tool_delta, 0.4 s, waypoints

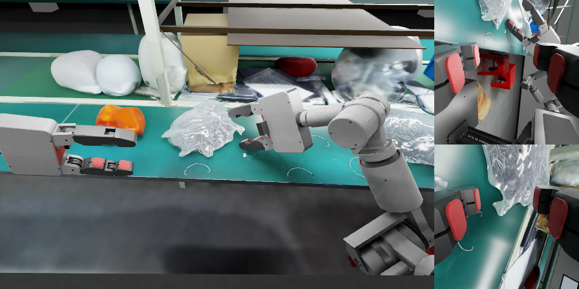R 88 537 599, -48 64 60, -34 -76 55, 106. L -258 463 401, 93 32 18, 32 -95 -1, 106. Base. Head 0 46. Camera 601, 0 72 69, 100 0 0

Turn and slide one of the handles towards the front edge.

R483503502499499501499 L500500500 B500500500
